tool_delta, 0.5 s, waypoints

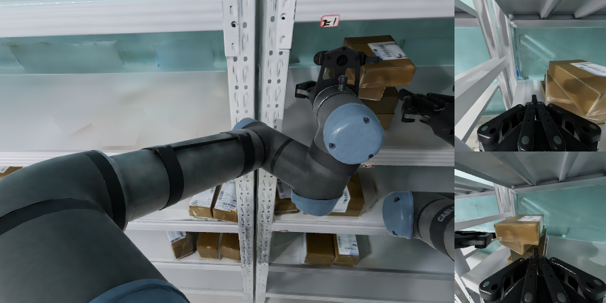R 360 387 513, -25 20 95, 97 2 25, 0. L 195 386 573, 12 34 93, 99 1 -13, 0. Camera 514, -4 73 69, 100 6 0

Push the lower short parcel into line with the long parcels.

R504480521499504500500 L502514507494500500501
